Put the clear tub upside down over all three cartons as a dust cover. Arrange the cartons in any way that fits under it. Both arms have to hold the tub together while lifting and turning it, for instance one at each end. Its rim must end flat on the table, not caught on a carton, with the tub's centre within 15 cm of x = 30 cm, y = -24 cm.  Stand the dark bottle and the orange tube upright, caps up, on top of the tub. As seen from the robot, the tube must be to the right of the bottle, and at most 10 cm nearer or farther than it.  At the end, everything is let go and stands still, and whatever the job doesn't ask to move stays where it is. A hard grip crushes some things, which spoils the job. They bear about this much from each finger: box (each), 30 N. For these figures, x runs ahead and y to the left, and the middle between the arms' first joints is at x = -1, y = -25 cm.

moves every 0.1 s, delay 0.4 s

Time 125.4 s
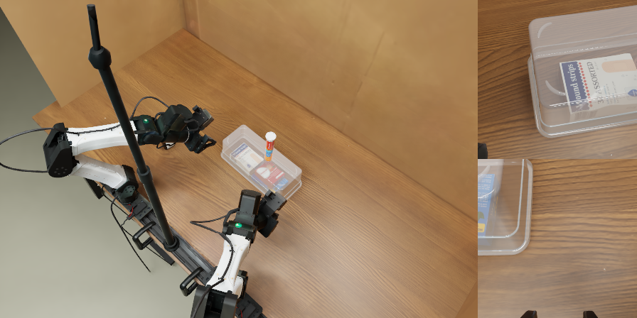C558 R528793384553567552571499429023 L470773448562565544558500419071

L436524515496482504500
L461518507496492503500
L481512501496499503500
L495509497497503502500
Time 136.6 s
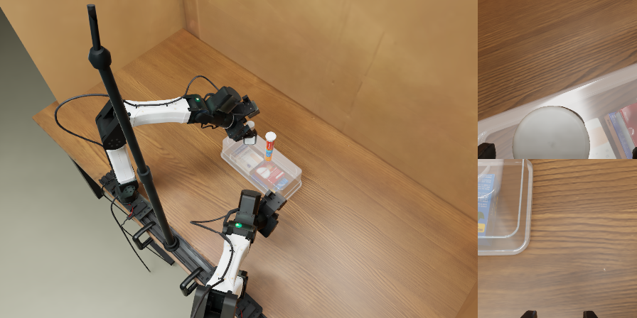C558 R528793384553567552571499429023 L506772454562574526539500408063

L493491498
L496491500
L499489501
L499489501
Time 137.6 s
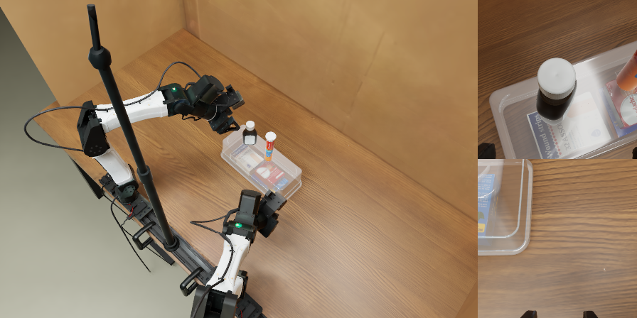C558 R528793384553567552571499429023 L495756450563573527539501408063

L499496499
L499497499
hold
hold
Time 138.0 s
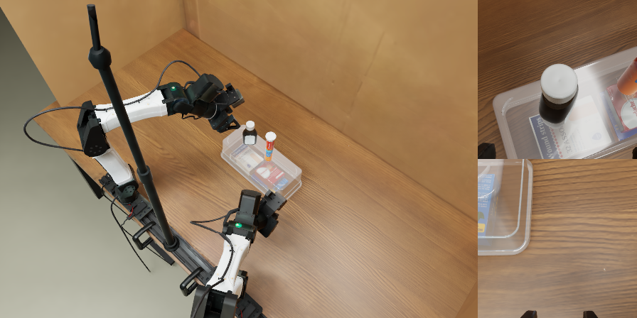C558 R528793384553567552571499429023 L495754451563572528539501408063

hold
hold
hold
hold
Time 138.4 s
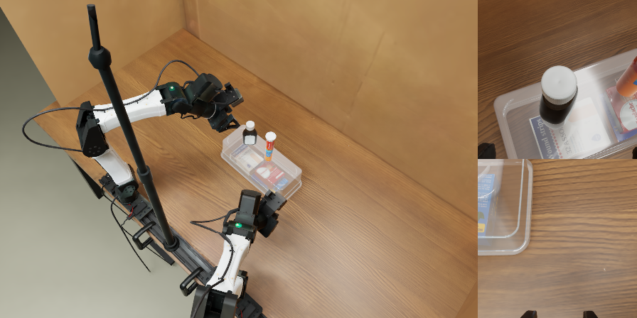C558 R528793384553567552571499429023 L495753450564572528539501408063

hold
hold
hold
hold
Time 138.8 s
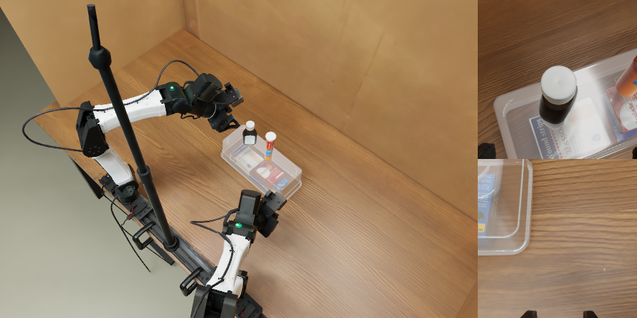C558 R528793384553567552571499429023 L495753450564572528539501408063

hold
hold
hold
hold
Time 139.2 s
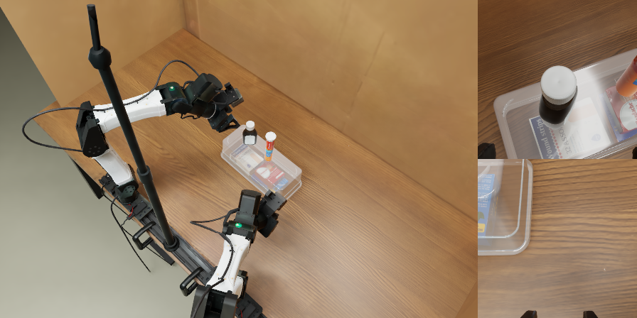C558 R528793384553567552571499429023 L495753450564572528539501408063

done
